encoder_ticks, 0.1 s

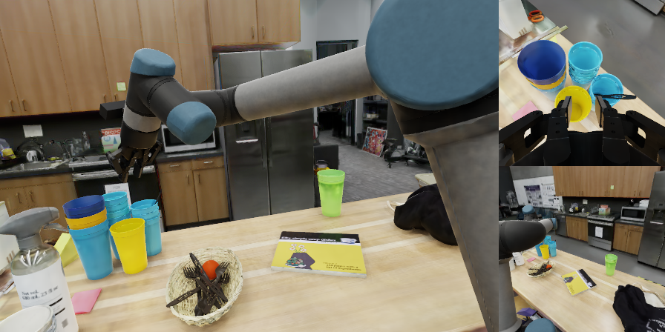R joints -142 -70 79 -135 -92 -3, 518 568 269, 49 34 -80, 64 -77 7, 30. Camera -202 454 433, 94 -24 -25, -27 -96 -8
437,1248,2946,511,997,2009,30

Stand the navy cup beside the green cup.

491,1337,2823,551,987,2018,30
